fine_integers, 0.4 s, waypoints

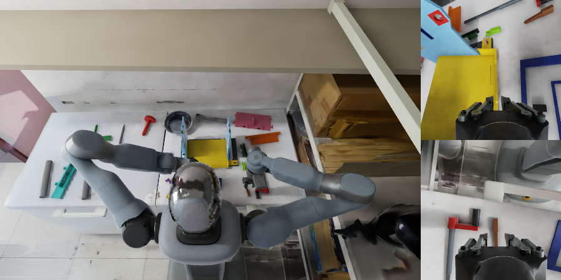R 271 -238 69, 2 -2 -100, -16 99 -2, 33. L 396 15 62, 34 -52 -78, -92 -1 -39, 15. Camera -174 -43 1177, 56 1 -83, 1 -100 -1
27075,-23850,6942,-2544,31148,-347,3314,39601,1514,6185,19249,-21368,9916,1546

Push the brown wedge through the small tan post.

25660,-24048,3629,-3244,31211,-377,3400,39611,1491,6189,19244,-21369,9922,1628
